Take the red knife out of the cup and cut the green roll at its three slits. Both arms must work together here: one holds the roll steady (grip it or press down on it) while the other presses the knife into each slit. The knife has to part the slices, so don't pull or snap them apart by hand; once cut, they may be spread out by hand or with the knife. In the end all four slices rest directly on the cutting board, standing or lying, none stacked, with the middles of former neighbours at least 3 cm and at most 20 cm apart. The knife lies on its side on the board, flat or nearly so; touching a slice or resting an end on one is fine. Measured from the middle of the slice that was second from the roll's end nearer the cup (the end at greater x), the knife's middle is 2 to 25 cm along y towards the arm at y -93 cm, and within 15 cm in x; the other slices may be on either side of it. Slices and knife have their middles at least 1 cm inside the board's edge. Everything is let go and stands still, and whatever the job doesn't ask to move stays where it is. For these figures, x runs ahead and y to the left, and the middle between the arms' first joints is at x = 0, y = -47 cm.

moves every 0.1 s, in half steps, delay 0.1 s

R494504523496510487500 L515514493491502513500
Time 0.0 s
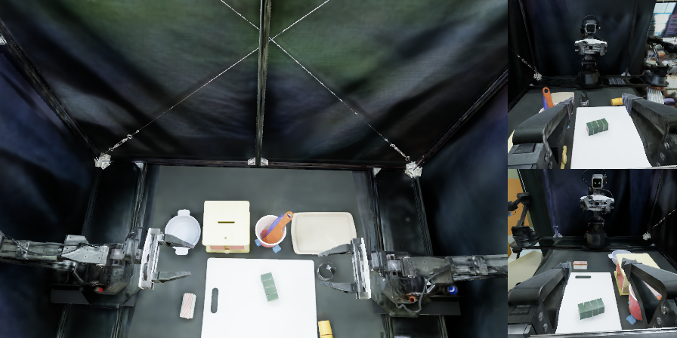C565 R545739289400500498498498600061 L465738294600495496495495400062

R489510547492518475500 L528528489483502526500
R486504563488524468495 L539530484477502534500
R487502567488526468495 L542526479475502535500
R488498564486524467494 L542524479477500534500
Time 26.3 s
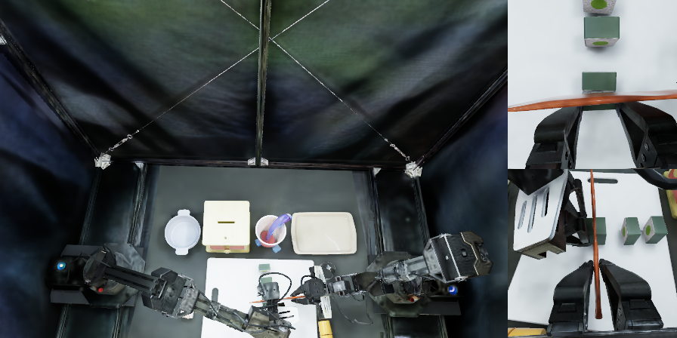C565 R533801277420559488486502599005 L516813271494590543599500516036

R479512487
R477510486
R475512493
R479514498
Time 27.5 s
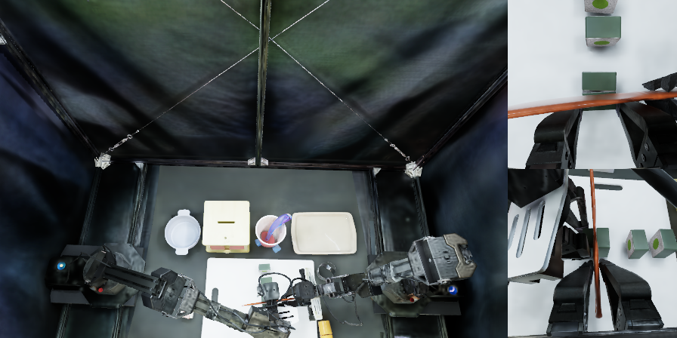C565 R525802275419557486484501599005 L516813271493590543599500516036

R499514511499504496495
R499514509499504496495
R501514510500504494495
R502514508500504494495
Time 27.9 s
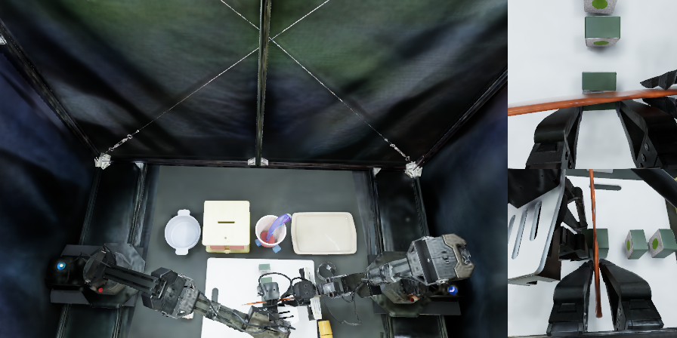C565 R525803276419557487485501599005 L516813271493590543599500516036

R502510508
R504510505
R501504502
R501504502
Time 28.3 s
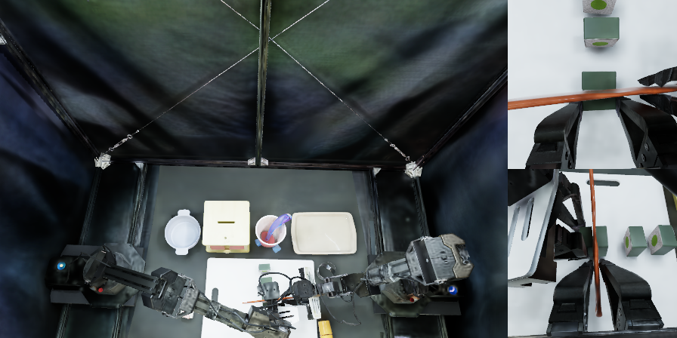C565 R525804276420559488486502599005 L516813272494590543599499516036

hold
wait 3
R501484502
R500466500
R509462503500498494495 L499500496
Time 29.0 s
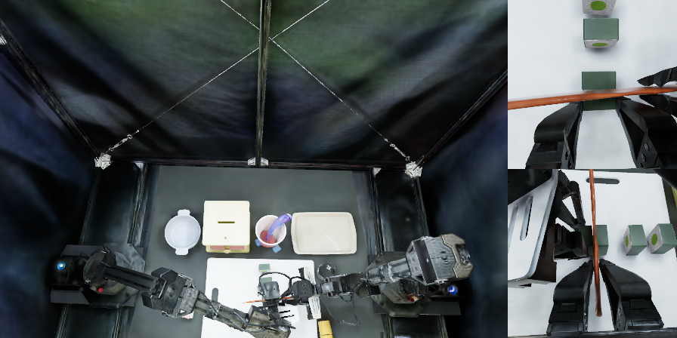C565 R526803277422561488487502599005 L517813272494590543599499516036

R516462505502498487495 L499500496
R512468505503498489495 L499502496
R506474500501498491495
R503476497500496494495
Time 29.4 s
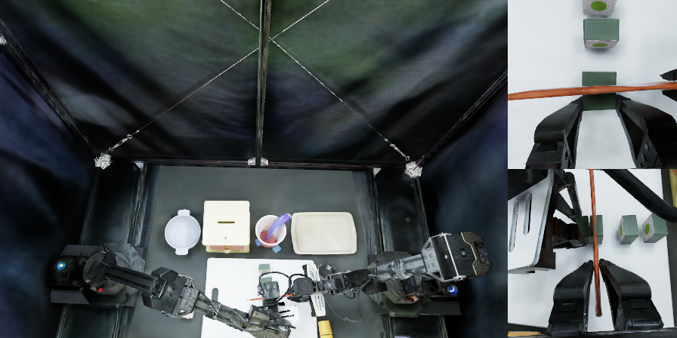C565 R531802279429570489487502599005 L516813272493590543599499516036

R501478498502496493495
R501478498503494495495
R496478495502494499495
R492478494501494504495
